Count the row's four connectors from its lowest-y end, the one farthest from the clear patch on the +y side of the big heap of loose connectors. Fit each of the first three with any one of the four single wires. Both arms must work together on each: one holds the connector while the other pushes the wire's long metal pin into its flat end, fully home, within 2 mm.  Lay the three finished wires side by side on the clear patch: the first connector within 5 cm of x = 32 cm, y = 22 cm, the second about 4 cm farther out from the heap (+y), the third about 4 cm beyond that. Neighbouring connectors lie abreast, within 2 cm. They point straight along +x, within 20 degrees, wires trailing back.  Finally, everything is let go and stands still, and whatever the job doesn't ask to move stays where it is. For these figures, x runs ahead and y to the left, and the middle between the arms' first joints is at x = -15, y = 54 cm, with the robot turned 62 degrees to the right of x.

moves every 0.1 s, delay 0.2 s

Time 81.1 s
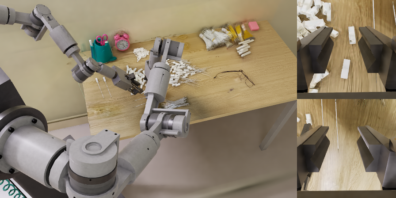C554 R502770457494599515539516409033e503696370 L490791481553580529541506409030e389692499

L506500498499498496500e504496498
L505500498499498497500e503497498
L503500498499499498500e503498499
L502501499499499498500e502498500
Le501499499
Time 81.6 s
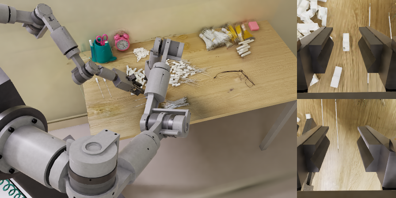C554 R502770457494599515539516409033e503696370 L492791480556577530546501411030e391690498

Le500500500
hold
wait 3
L500501500500500500489
L500502500500500500489
L500503500500500500492
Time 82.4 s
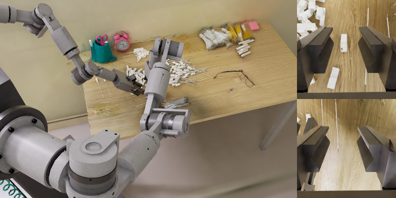C554 R502770457494599515539516409033e503696370 L493791480557577530546500411027e392690498

L500503500
L500503500
L500503500
L500503500
L500503500
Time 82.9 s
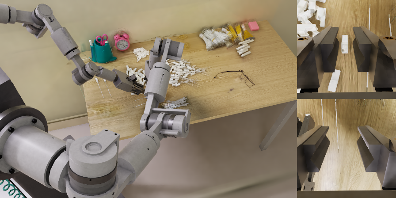C554 R502770457494599515539516409033e503696370 L493792481557576530546500411016e392690497

L500504500
L500502500
hold
hold
hold
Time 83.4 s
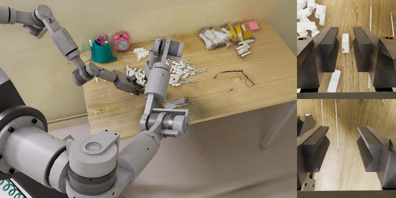C554 R502770457494599515539516409033e503696370 L493794481557577530546500411016e391691497

hold
L500502500
L501503500
L500503500
L500503499
L500503500
L501503500
L501503500
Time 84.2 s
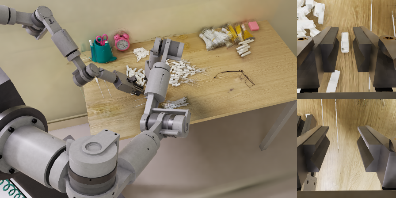C554 R502770457494599515539516409033e503696370 L493795481557577530546500411016e391691496

L500503499
L500503500
L500503500
hold
hold
